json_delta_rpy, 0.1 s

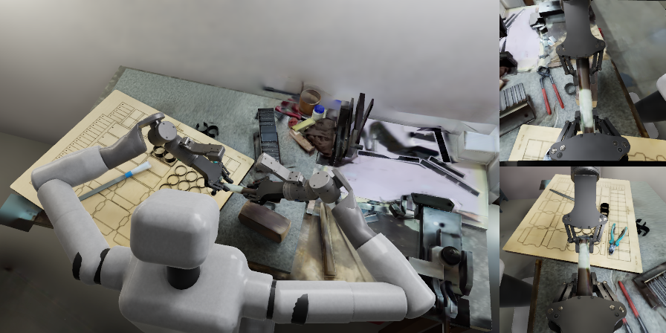R 336 -76 178, 12 83 -55, 99 -15 -1, 25. L 350 -7 168, -14 -76 -64, -98 18 0, 22. Camera -220 -187 1194, 53 10 -84, 20 -98 0

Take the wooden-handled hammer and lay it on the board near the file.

{"right": {"grip": 0.00}, "left": {"position": {"x": 0.9, "y": 0.2, "z": 0.7}, "rotation": {"roll": -0.2, "pitch": -0.1, "yaw": 0.1}, "grip": 0.00}}
